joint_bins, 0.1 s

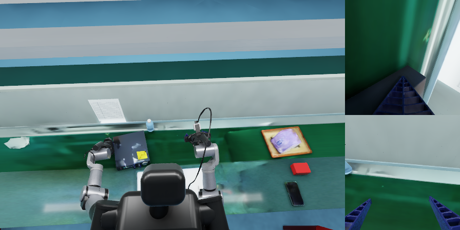R joints -27 -11 -8 -115 -13 81 -93, 533 -225 218, 79 11 -60, 15 -99 1, 103. L joints -34 33 -4 -58 40 42 -1, 576 361 36, 66 -1 -75, 75 15 65, 0. Camera -139 -49 1429, 56 -2 -83, -5 -100 0

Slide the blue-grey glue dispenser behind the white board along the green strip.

128 128 128 128 128 128 128 255 127 128 127 128 130 127 131 0
